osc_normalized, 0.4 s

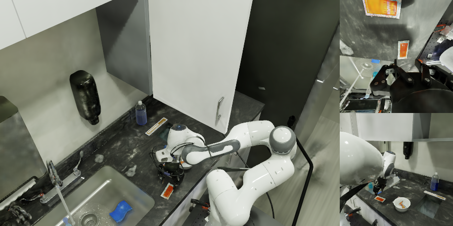R 314 -25 69, -6 34 -94, -100 -10 3, 67. Camera -178 678 1419, 41 -59 -70, -82 -57 0

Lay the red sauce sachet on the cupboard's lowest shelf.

[0.002, -0.001, -0.001, -0.001, -0.003, 0.004, -0.49]
